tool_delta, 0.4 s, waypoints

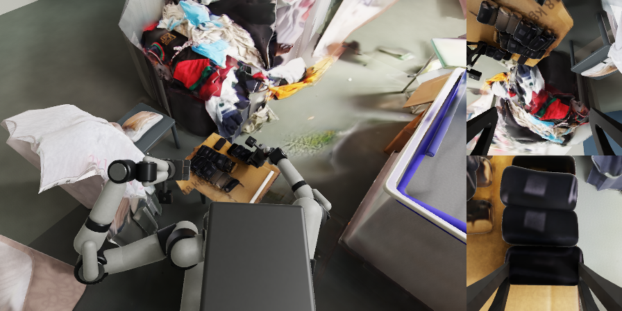R 118 1145 744, -48 82 32, 56 0 83, 63. L -193 816 484, 6 83 56, -100 3 6, 89. Camera 1186, 2 83 55, 100 -2 0

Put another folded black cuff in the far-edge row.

R501500502500500501521 L500500500500500500501
